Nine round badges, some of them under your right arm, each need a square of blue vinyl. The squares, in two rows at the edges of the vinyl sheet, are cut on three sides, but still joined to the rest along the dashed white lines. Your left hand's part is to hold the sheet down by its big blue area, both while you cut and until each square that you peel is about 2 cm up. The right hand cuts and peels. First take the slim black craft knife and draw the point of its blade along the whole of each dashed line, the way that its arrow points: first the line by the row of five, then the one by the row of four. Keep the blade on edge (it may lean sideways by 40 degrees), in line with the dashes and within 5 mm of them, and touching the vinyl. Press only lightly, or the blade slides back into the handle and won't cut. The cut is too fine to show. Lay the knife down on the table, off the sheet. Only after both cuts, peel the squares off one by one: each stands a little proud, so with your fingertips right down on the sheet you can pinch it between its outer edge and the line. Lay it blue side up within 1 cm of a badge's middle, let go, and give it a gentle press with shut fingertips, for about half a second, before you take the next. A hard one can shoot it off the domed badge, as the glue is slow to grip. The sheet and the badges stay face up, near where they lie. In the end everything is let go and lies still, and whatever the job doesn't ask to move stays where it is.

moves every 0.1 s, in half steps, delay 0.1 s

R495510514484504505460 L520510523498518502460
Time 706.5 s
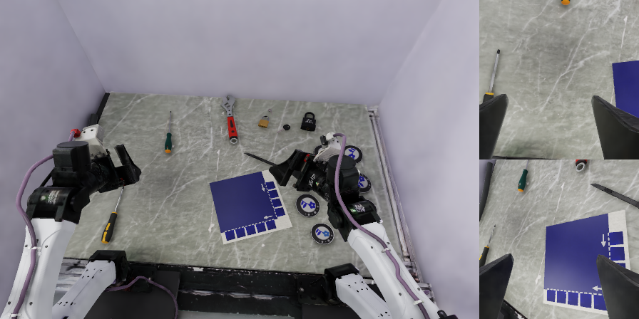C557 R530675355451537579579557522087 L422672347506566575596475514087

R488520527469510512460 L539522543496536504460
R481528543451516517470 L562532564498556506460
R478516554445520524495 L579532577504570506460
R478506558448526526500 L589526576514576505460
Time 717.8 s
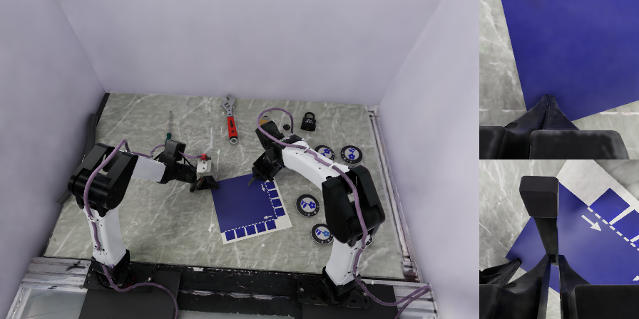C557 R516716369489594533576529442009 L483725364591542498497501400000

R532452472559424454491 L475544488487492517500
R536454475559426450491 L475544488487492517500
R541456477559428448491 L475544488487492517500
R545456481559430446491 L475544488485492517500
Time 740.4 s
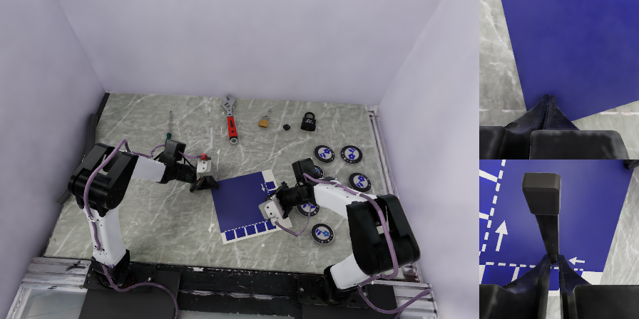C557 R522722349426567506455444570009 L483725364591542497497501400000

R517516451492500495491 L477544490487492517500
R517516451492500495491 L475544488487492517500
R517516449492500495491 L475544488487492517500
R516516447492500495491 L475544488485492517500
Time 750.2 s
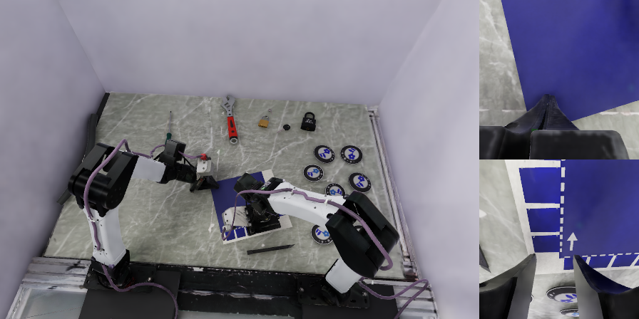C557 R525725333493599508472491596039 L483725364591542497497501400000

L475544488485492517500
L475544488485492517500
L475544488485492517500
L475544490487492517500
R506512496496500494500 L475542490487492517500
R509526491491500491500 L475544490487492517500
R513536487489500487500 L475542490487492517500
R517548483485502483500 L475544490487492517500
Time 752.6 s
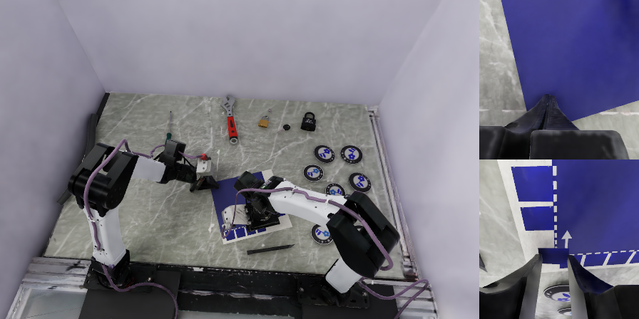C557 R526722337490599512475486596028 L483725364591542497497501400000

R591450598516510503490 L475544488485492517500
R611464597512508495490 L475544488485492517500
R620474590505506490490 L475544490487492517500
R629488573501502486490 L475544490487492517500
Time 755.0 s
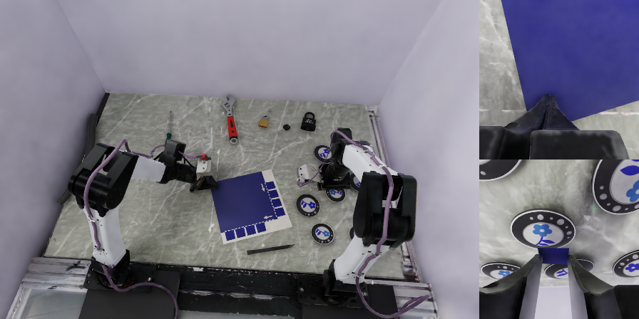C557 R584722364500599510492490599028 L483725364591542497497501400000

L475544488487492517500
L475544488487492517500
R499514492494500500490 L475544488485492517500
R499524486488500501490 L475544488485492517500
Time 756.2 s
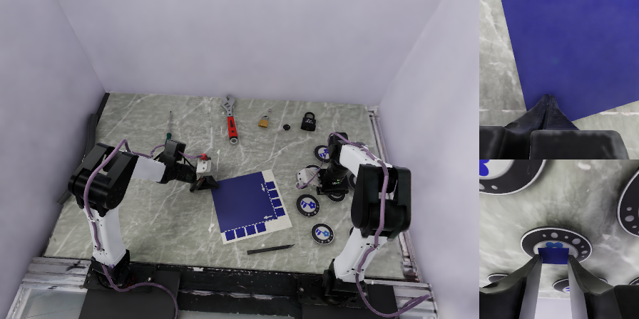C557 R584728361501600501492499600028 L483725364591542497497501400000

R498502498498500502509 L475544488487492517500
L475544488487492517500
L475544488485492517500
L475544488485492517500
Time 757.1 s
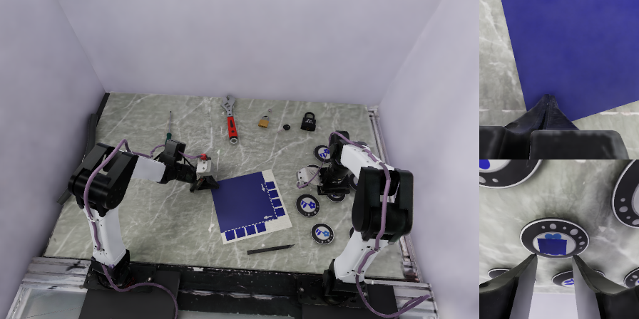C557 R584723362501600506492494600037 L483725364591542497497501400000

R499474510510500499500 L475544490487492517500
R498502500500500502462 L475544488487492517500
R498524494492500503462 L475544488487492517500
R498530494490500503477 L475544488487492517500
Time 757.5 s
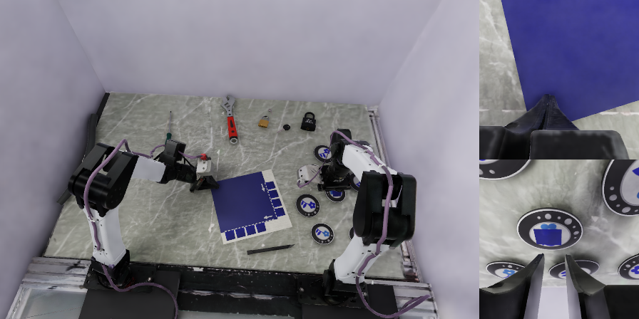C557 R584722362501600507492493599011 L483725364591542497497501400000

R497532492490500503500 L475544488487492517500
R498522496494500502500 L475544488485492517500
R498510500498500502500 L475544488485492517500
R498510500 L475544488485492519500
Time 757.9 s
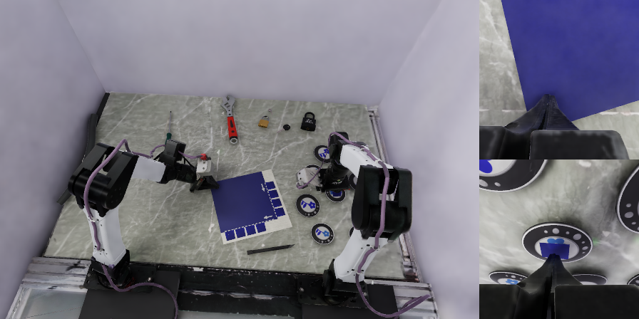C557 R584727361501600501492499600000 L483725364591542497497501400000

R498510498498500502500 L475544488487492517500
R498510500 L475544490487492517500
R498512498498500502500 L475542490487492517500
R498510500 L475544490487492517500
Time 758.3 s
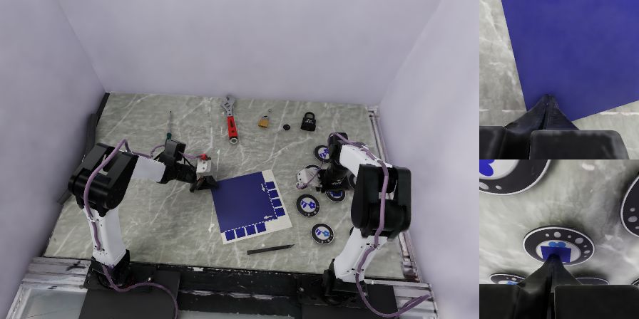C557 R584728360501600500492500600000 L483725364591542497497501400000

R498510500 L475544490487492517500
R498510500 L475544490487492517500
R498510500 L475544488487492517500
R498510500 L475544488487492517500
R498508500 L475544488487492517500
R498508500 L475544488487492517500
R498508500 L475544488485492517500
R499484508508500499500 L475544488485492519500
R499458516518500499500 L475544488485492517500
R499446520522500499500 L475544490487492517500
R499436522526500498500 L475542490487492517500
R464428525530498500500 L475544490487492517500
R427428523530494502500 L475544490487492517500
R385440512526492506500 L475544490487492517500
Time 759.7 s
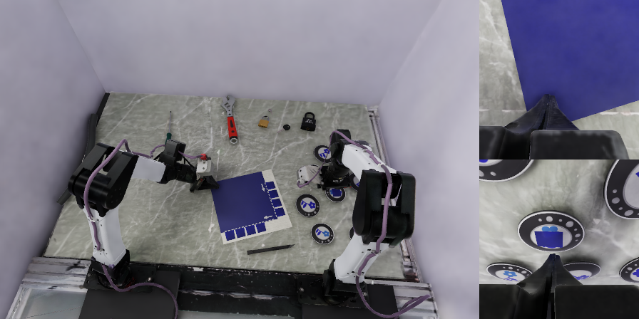C557 R583722363501600507491493599000 L483725364591542497497501400000

R354454500523492509500 L475544490487492517500
R350470478517496511540 L475544490487492517500
R351482462511500513540 L475544490487492517500
R358488449509504513533 L475544488487492517500
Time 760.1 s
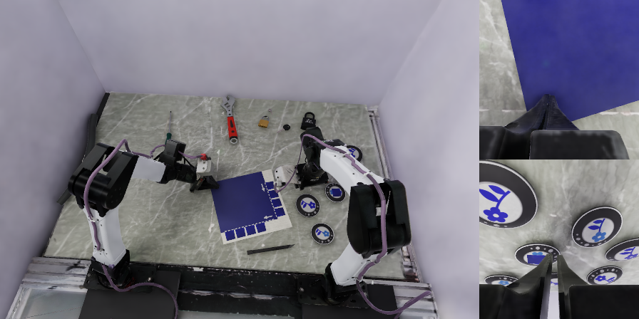C557 R558717362497599514479486597037 L483725364591542497497501400000

R360490445509504515500 L475544490487492517500
R367494433507506516500 L475544488487492517500
R371498425505506516500 L475544488485492517500
R380506414501506514500 L475544488487492517500
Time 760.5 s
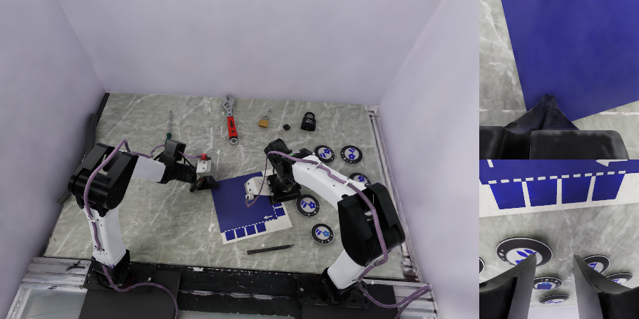C557 R536718352494599513474485595039 L483725364591542497497501400000

R385512405499504512500 L475544488487492517500
R408520408495506508500 L475544488487492517500
R426528413492508505500 L475544488485492517500
R455536433490510501500 L475544488485492519500
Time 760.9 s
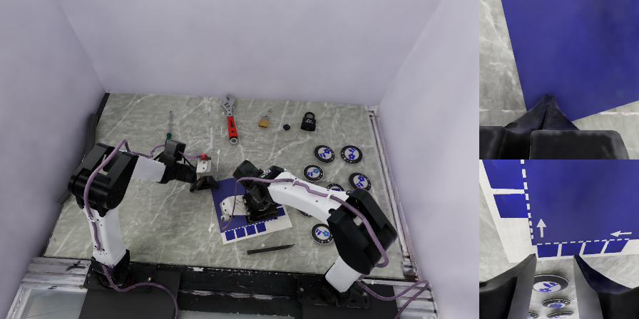C557 R519720338491599510468487594039 L483725364591542497497501400000

R476546447490512495500 L475544488485492517500
R494540464492512495500 L475544490487492517500
R496530476496510496500 L475542490487492517500
R499516486498508500500 L475544490487492517500
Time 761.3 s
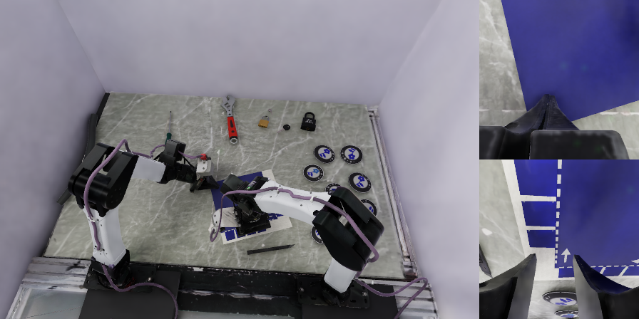C557 R518726332496600505470494595039 L483725364591542497497501400000

R497508492500506502500 L475544490487492517500
R498506494502506504500 L475544490487492517500
R498504494502506504500 L475544490487492517500
R498504494502506504500 L475544490487492517500
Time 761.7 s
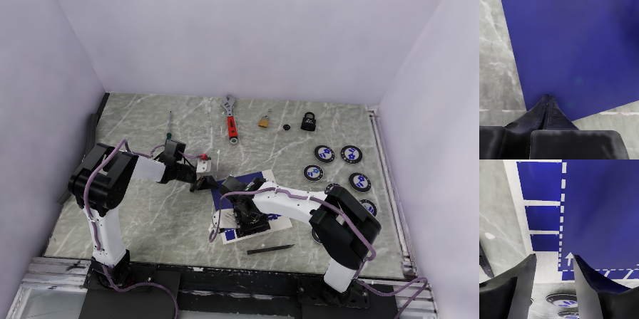C557 R517726331497600505471495596039 L483725364591542497497501400000

R497504492 L475544490487492517500
R498502494 L475544490487492517500
R496498496 L475544490487492517500
R496496500 L475544488487492517500
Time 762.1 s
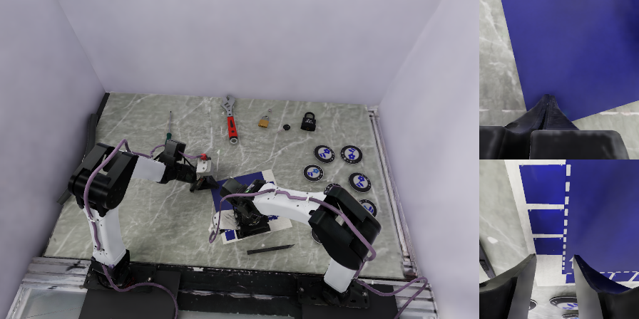C557 R518728330497600504473495596039 L483725364591542497497501400000

R496494502 L475544488487492517500
R498494502 L475544488487492517500
R498492502 L475544488485492517500
R498492502 L475544488485492517500
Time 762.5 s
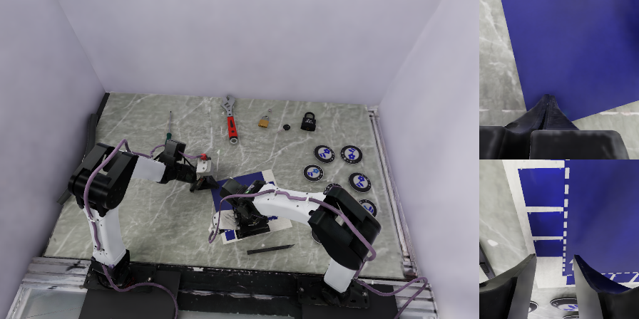C557 R517728330496600505474494596039 L483725364591542497497501400000

R498494500 L475544488485492517500
L475544488487492517500
L475542490487492517500
L475544490487492517500
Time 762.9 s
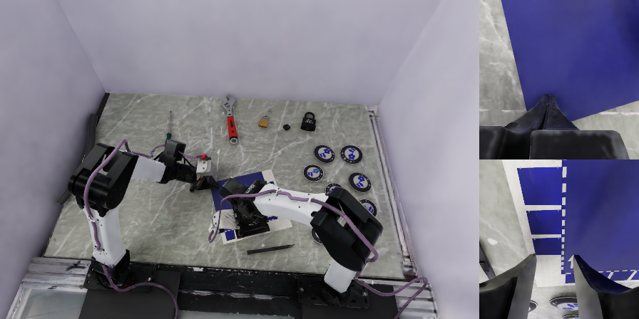C557 R517727330495600506474493596039 L483725364591542497497501400000

L475544488487492517500
R504510496496498496500 L475544490487492517500
R508520493493498492500 L475544490487492517500
R511530491491498489500 L475544488487492517500
R513540487489498485500 L475544488487492517500
R517548485487498483500 L475544488487492517500
R519548483485498483500 L475544488485492519500
R515536489489498487500 L475544488485492519500
R513530489491498489500 L475544488487492517500
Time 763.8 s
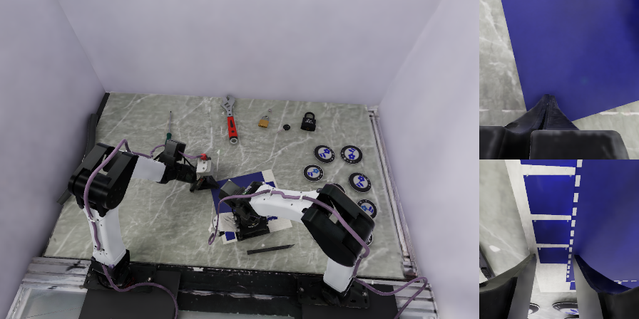C557 R518731329499600502473498596039 L483725364591542497497501400000

R511530491491498489460 L475544490487492517500
R511530491491498489460 L475542490487492517500
R511530491491498491473 L475544488487492517500
R511530491491498491473 L475544490487492517500
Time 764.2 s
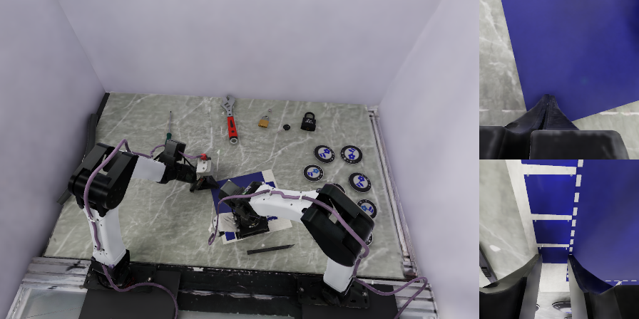C557 R518731329500600502473498596028 L483725364591542497497501400000

R511530491491498491473 L475544490487492517500
R504506498498498498490 L475544488487492517500
R494482504504498506490 L475544488487492517500
R489464509509500511490 L475544488487492517500
R483448513513500519490 L475544488485492519500
R508434536517504521490 L475544488485492519500
R542434553517508519490 L475544488487492517500
R589452566515514511490 L475544490487492517500
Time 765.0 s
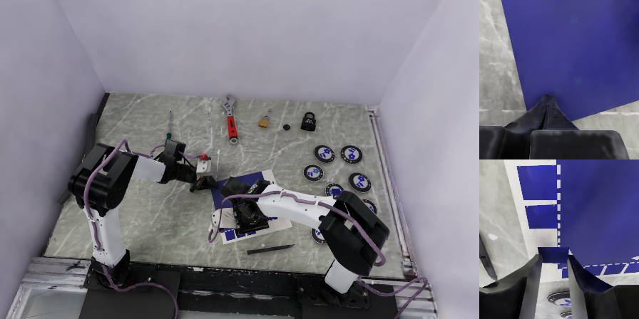C557 R516722332490599510474488596028 L483725364591542497497501400000

R623466574512518503490 L475544490487492517500
R642482561510516495490 L475544488487492517500
R648490548507512491490 L475544488487492517500
R652496530505512490490 L475544488487492517500
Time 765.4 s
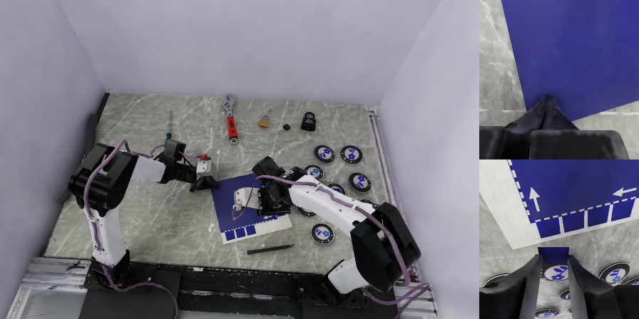C557 R537715344488597520491478597028 L483725364591542497497501400000

R656498520503512488490 L475544488485492517500
R657502503501512488490 L475544488485492519500
R656506492501512486490 L475544488487492519500
R652510472497512486490 L475544490487492517500
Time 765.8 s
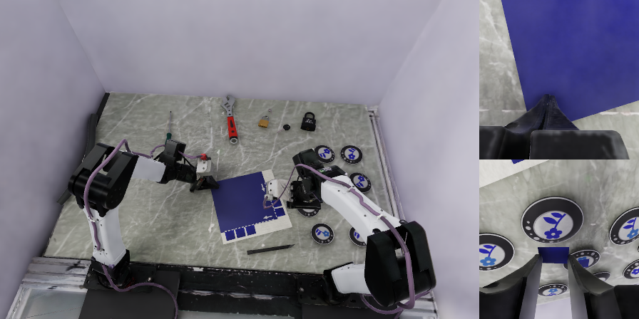C557 R562714346495597525505475597028 L483725364591542497497501400000

R650514460495512486490 L475542490487492517500
R643518444491512487490 L475544490487492517500
R636524431487512487490 L475542490487492517500
R611532422483508491490 L475544490487492517500
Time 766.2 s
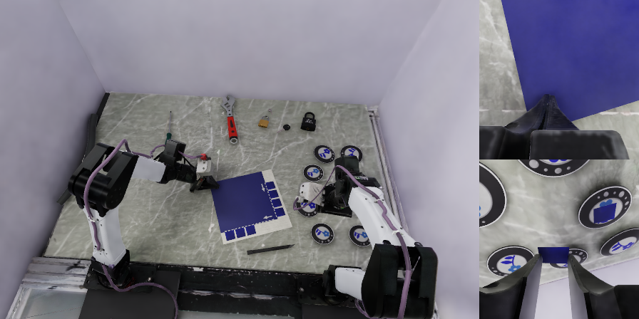C557 R586716339503597524518476595028 L483725364591542497497501400000

R591536422480506493490 L475544490487492517500
R560538434478500499490 L475542490487492517500
R536540445476496502490 L475544490487492517500
R516534463478494503490 L475544490487492517500
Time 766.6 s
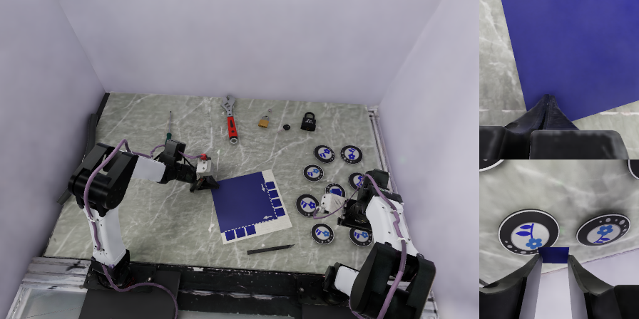C557 R598719330507598518524481595028 L483725364591542497497501400000

R504534470478494505490 L475542490487492517500
R501526478484494505490 L475544490487492517500
R503520480486496503490 L475544490487492517500
R503516484488498503490 L475544490487492517500
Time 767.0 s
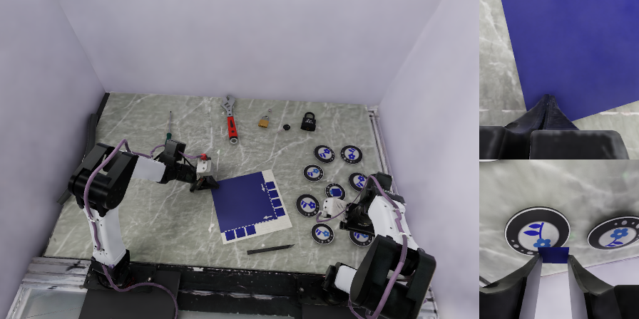C557 R599722327506599514523485596028 L483725364591542497497501400000

R501516484490498503490 L475544490487492517500
R501516486490498503490 L475544490487492517500
R501514486490498503490 L475544490487492517500
R501512488490498503490 L475544490487492517500
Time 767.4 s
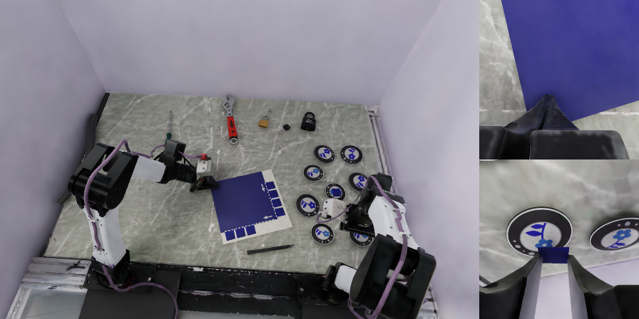C557 R599723327505599512523487597028 L483725364591542497497501400000

R501508492494498500490 L475544490487492517500
R502502496 L475544488487492517500
L475544488487492517500
L475544488487492517500
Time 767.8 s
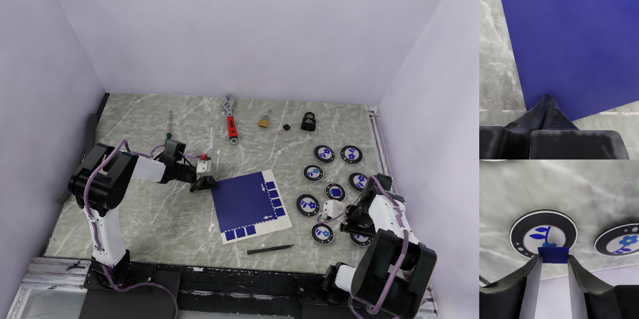C557 R599724326504599510522489597028 L483725364591542497497501400000

L475544488485492519500
L475544488485492519500
L475544488487492517500
L475544490487492517500
L475544490487492517500
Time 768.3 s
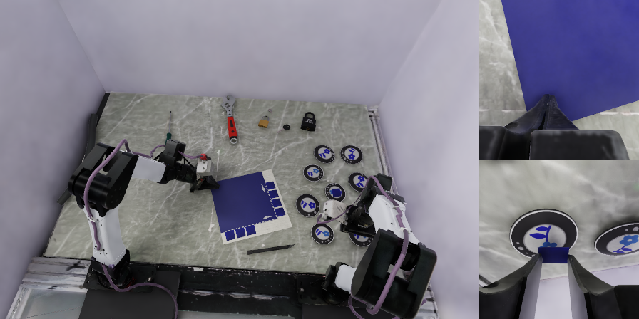C557 R599724326504599509521490597028 L483725364591542497497501400000

L475544490487492517500
R495510492494500504490 L475544490487492517500
R493522486486500507490 L475544490487492517500
R491526485484500507490 L475544488487492517500
R491526487484500507490 L475544488487492517500
R493514492492500505490 L475544488487492517500
